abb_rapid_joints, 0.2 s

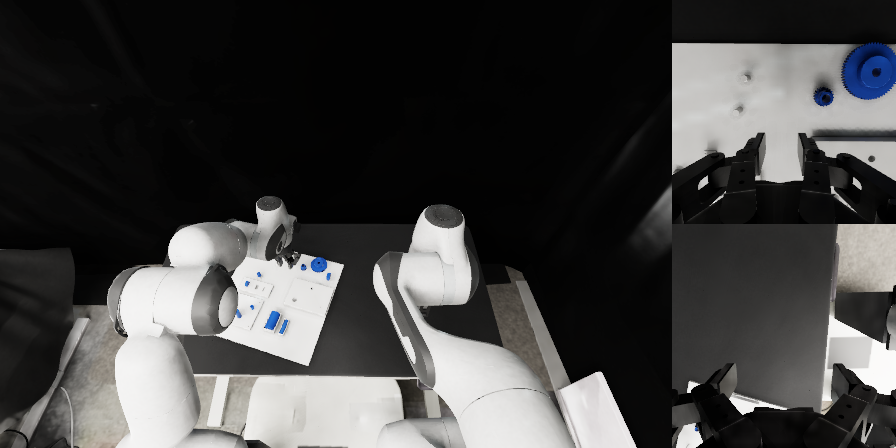R joints 0 -41 -1 -152 0 112 46, 334 -258 313, 0 0 -100, -100 3 0, 85. L joints -4 28 -8 -115 7 142 -42, 596 122 78, 1 0 -100, -34 -94 0, 30. Camera -62 -61 1132, 62 0 -79, -3 -100 -2
T_ROB_R: MoveAbsJ [-0.2,-40.7,-0.8,-152.4,-0.4,112.2,46.0], vmax, fine, tool0;
T_ROB_R: g_MoveTo 84.9;
T_ROB_L: MoveAbsJ [-4.0,27.6,-8.0,-114.7,6.5,142.3,-41.9], vmax, fine, tool0;
T_ROB_L: g_MoveTo 30.0;

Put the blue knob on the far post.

T_ROB_L: MoveAbsJ [-6.2,30.2,-8.0,-110.7,6.9,140.5,-44.2], vmax, fine, tool0;
